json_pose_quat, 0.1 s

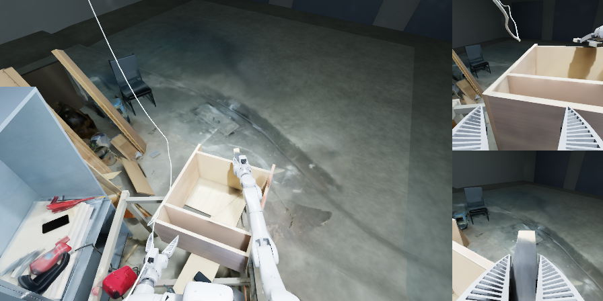R 873 -57 305, 89 19 -43, 23 -97 4, 39. L 338 273 291, 93 4 -37, 3 -100 -3, 119. Camera -86 -40 1438, 67 5 -74, 10 -99 3
{"right": {"position": [0.873, -0.057, 0.305], "rotation": [0.043, -0.837, -0.109, -0.534], "gripper": 0.039}, "left": {"position": [0.338, 0.273, 0.291], "rotation": [0.020, -0.829, -0.004, -0.559], "gripper": 0.119}}

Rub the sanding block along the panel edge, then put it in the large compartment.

{"right": {"position": [0.862, -0.094, 0.302], "rotation": [0.045, -0.840, -0.106, -0.530], "gripper": 0.030}}
